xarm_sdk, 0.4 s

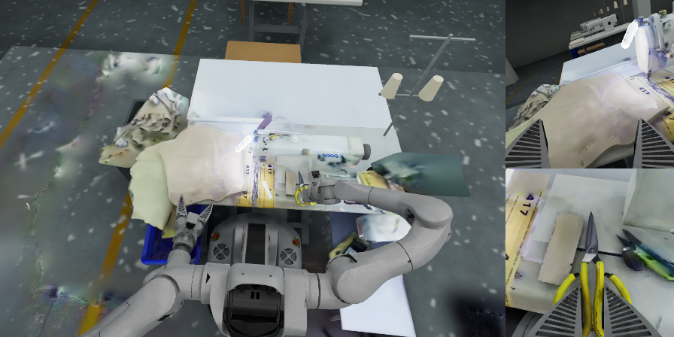R 493 -222 51, 41 8 -91, 20 -98 0, 26. L 364 261 177, 93 0 -36, -11 -95 -30, 118. Camera -124 14 1257, 52 2 -85, 6 -100 2
right.set_servo_cartesian([493.0, -222.3, 51.1, -179.9, -24.9, 11.2])
right.set_gripper_position(186)
left.set_servo_cartesian([363.5, 260.6, 177.3, -140.3, -62.0, -43.1])
left.set_gripper_position(839)

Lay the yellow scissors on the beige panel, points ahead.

right.set_servo_cartesian([500.2, -155.9, 59.2, -179.9, -25.1, 11.4])
right.set_gripper_position(97)
